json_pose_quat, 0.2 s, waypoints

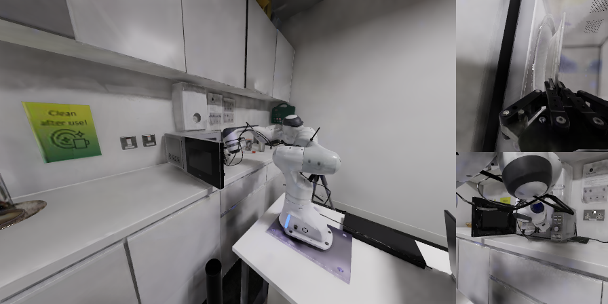R 696 22 85, 81 48 -34, 32 12 94, 7. Camera -139 627 353, 67 -70 -24, -72 -69 0
{"arm": {"position": [0.696, 0.022, 0.085], "rotation": [0.268, 0.425, 0.700, 0.507], "gripper": 0.007}}

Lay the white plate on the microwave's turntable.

{"arm": {"position": [0.700, 0.014, 0.077], "rotation": [0.281, 0.416, 0.714, 0.487], "gripper": 0.000}}
